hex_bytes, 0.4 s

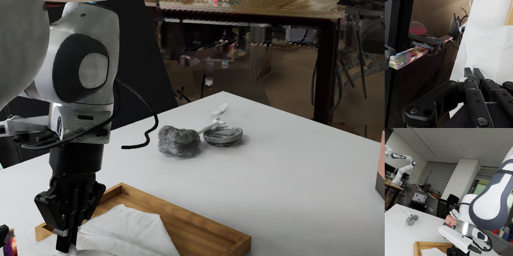R -186 527 796, -15 96 -22, 50 26 83, 8. Camera 578, 0 40 92, 100 0 0

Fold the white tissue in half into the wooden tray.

8038077FA800800800FE5
